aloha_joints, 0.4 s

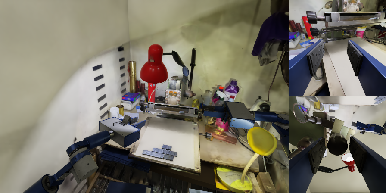R joints -41 60 96 -41 102 97 92, 676 -317 270, 33 94 -4, -95 32 -5, 42. L joints -117 -90 144 -105 7 47 -28, 656 8 227, 75 -63 -20, -64 -77 0, 40. Torso joints 554. Base. Camera 104 -2 608, 91 -3 -41, -3 -100 0
[-2.047, -1.567, 2.510, -1.833, 0.126, 0.819, -0.497, 0.47, -0.721, 1.047, 1.683, -0.718, 1.785, 1.699, 1.604, 0.49, 0.554, 0.000, 0.000, 0.000]

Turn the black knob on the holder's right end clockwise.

[-2.047, -1.567, 2.510, -1.833, 0.126, 0.819, -0.497, 0.47, -0.721, 1.041, 1.684, -0.711, 1.785, 1.715, 1.604, 0.49, 0.554, 0.000, 0.000, 0.000]
